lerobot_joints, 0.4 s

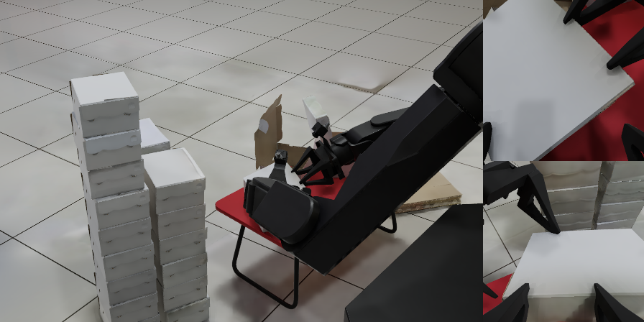R joints -31 21 59 -71 -34 17 8, 468 20 112, 47 79 -39, 86 -51 -2, 49. L joints 31 -30 -51 67 31 -36 -15, 464 98 84, 34 -72 -60, -91 -42 -1, 100. Camera -272 1057 871, 58 -65 -49, -75 -66 -1
{"right_j1.pos": -30.9, "right_j2.pos": 20.5, "right_j3.pos": 59.2, "right_j4.pos": -70.7, "right_j5.pos": -34.1, "right_j6.pos": 17.0, "right_j7.pos": 7.5, "right_grip.pos": 49, "left_j1.pos": 31.0, "left_j2.pos": -30.0, "left_j3.pos": -51.2, "left_j4.pos": 67.5, "left_j5.pos": 30.7, "left_j6.pos": -35.5, "left_j7.pos": -15.4, "left_grip.pos": 100}

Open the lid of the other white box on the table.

{"right_j1.pos": -31.3, "right_j2.pos": 20.6, "right_j3.pos": 58.9, "right_j4.pos": -71.5, "right_j5.pos": -34.3, "right_j6.pos": 17.2, "right_j7.pos": 7.3, "right_grip.pos": 50, "left_j1.pos": 30.8, "left_j2.pos": -30.4, "left_j3.pos": -51.5, "left_j4.pos": 67.4, "left_j5.pos": 31.2, "left_j6.pos": -36.6, "left_j7.pos": -16.4, "left_grip.pos": 100}
